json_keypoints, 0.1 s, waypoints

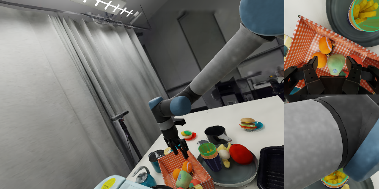R 706 -23 134, -1 0 -100, -94 35 1, 60. Camera 347 440 517, 67 -74 -6, -69 -59 -43
{"arm": {"points": [706.3, -23.5, 253.8, 743.0, -37.2, 133.6, 668.3, -9.2, 134.1]}}

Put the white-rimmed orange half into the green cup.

{"arm": {"points": [724.4, -45.9, 247.1, 760.3, -61.9, 126.9, 687.1, -29.3, 127.3]}}
